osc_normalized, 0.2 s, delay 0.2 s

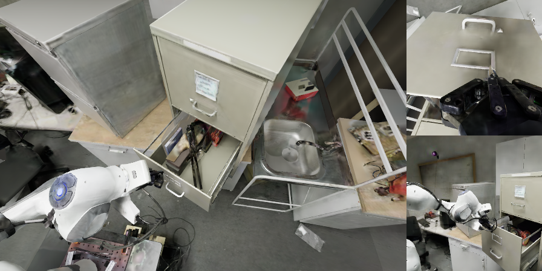R 427 -304 388, 46 -28 -84, 35 93 -12, 0. Camera 239 -503 1042, 51 9 -86, 19 -98 0

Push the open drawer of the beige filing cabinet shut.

[0.119, -0.048, 0.002, -0.015, -0.036, 0.007, 1.00]
